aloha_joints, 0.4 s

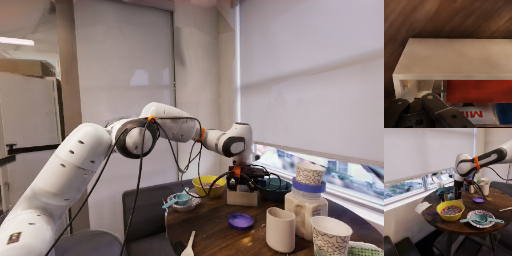R joints 7 35 -1 -77 7 118 -46, 745 110 30, 10 12 -99, -77 63 0, 68. Camera 172 -554 407, 43 90 -7, 90 -44 -2
[0.127, 0.606, -0.015, -1.339, 0.116, 2.055, -0.799, 0.78]

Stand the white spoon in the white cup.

[0.127, 0.597, -0.015, -1.348, 0.115, 2.054, -0.799, 0.79]
